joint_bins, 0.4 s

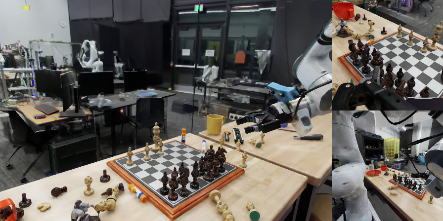R joints -30 -8 -28 -145 64 99 41, 387 -183 195, 64 69 -34, 73 -68 0, 83. Camera 58 465 412, 72 -65 -24, -67 -74 3

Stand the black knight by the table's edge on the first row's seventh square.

127 128 129 128 128 128 128 254
